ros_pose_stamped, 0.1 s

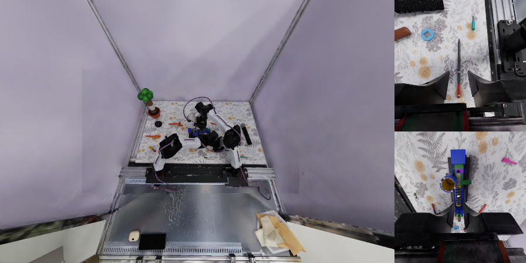R 343 -35 137, 0 34 -94, 100 -3 -1, 24. L 192 -207 61, 0 -85 -53, -100 -2 2, 50. Camera -175 -4 972, 50 0 -87, 1 -100 0
right_pose: {position: {x: 0.3431, y: -0.0347, z: 0.1372}, orientation: {x: -0.707, y: -0.686, z: -0.119, w: 0.124}}
right_gripper: {position: 0.0244}
left_pose: {position: {x: 0.1925, y: -0.2071, z: 0.0607}, orientation: {x: 0.628, y: -0.611, z: 0.338, w: 0.345}}
left_gripper: {position: 0.0496}

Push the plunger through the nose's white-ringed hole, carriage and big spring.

right_pose: {position: {x: 0.3429, y: -0.0348, z: 0.1371}, orientation: {x: -0.707, y: -0.686, z: -0.119, w: 0.124}}
right_gripper: {position: 0.0229}
left_pose: {position: {x: 0.1898, y: -0.2167, z: 0.0602}, orientation: {x: 0.605, y: -0.621, z: 0.347, w: 0.358}}
left_gripper: {position: 0.0503}
